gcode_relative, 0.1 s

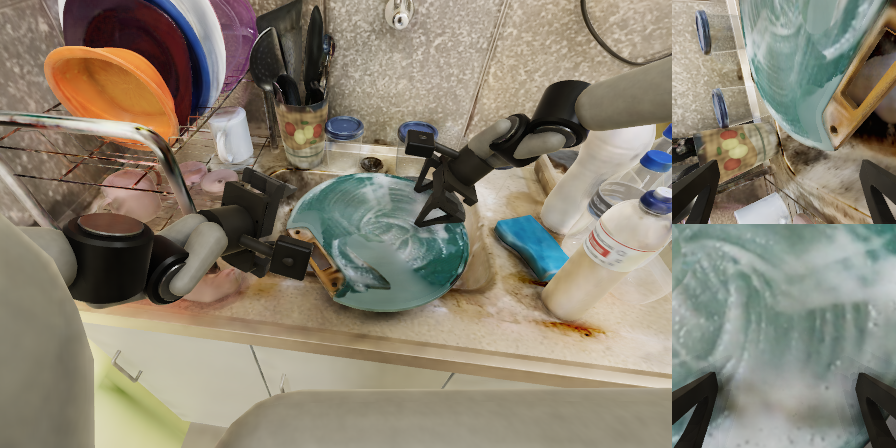R 507 -102 61, 9 52 -85, 99 -16 1, 89. L 416 133 116, 71 -50 -50, -42 27 -87, 89. Base. Camera 65 60 462, 70 -2 -72, -1 -100 1

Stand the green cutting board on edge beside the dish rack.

T2 G91 G1 X-6.0 Y-0.7 Z-4.7 A0.4 B-0.1 C-1.3 S89.4
